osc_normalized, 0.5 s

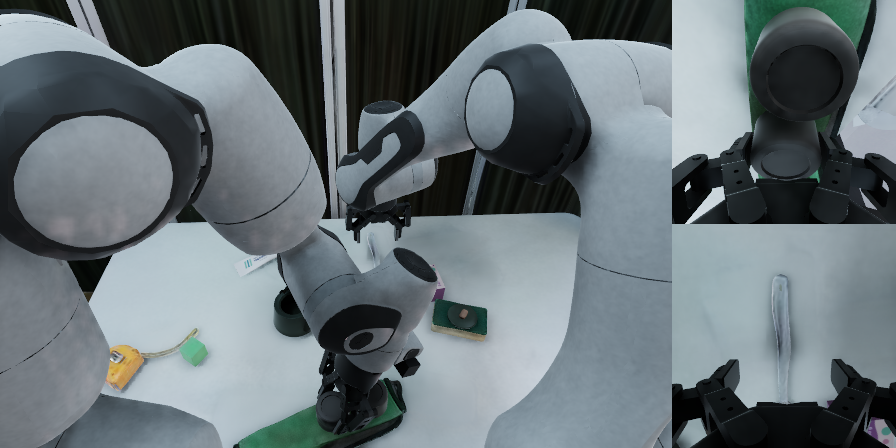R 573 -58 70, 1 0 -100, 8 -100 0, 80. L 183 35 44, -19 37 -91, -89 -45 0, 54. Camera -152 0 781, 73 4 -68, 2 -100 -3

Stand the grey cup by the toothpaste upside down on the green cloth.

[0.001, 0.001, -0.001, 0.001, 0.005, 0.001, 0.02, 0.000, 0.000, 0.000, 0.000, 0.000, 0.000, -0.87]
